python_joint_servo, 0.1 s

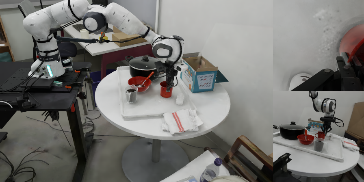R joints -8 70 4 -56 -7 122 -8, 748 -69 64, -8 -1 -100, -11 99 0, 5. Camera 570 -1215 767, -2 85 -53, 100 3 1
arm.servo_j([-0.133, 1.222, 0.069, -0.977, -0.121, 2.122, -0.140])
arm.gripper.move(0.005)

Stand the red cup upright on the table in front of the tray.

arm.servo_j([-0.136, 1.123, 0.072, -1.047, -0.119, 2.095, -0.140])
arm.gripper.move(0.000)
